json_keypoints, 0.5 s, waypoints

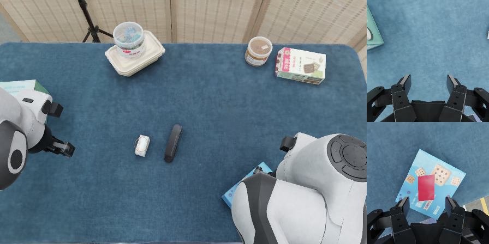R 322 -222 159, -1 1 -100, -34 -94 0, 58. L 378 341 152, 0 0 -100, -16 -99 0, 58. Camera 227 -2 827, 36 2 -93, 8 -100 1
{"right": {"points": [323.8, -222.5, 278.8, 335.4, -184.9, 158.9, 308.6, -258.3, 158.7]}, "left": {"points": [378.0, 340.8, 271.9, 372.0, 302.1, 152.0, 384.7, 379.0, 151.9]}}

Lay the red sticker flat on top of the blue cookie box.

{"right": {"points": [322.7, -223.3, 278.0, 335.5, -187.2, 157.8, 308.1, -260.3, 158.3]}, "left": {"points": [378.7, 340.3, 271.9, 372.1, 302.3, 151.8, 384.9, 379.1, 152.0]}}
